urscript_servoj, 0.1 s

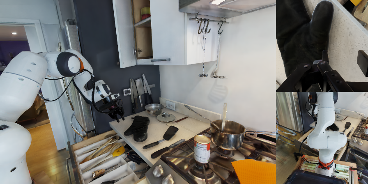R joints 16 38 7 -96 -39 129 26, 666 171 104, 18 -39 -91, -31 85 -42, 48. Camera -3 -570 566, 75 61 -24, 61 -79 -9
servoj([0.2719, 0.6551, 0.1159, -1.6693, -0.6775, 2.2589, 0.4521])
rq_move(115)

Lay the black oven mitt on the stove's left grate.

servoj([0.4053, 0.7280, 0.0046, -1.6003, -0.9271, 2.2648, 0.5924])
rq_move(116)
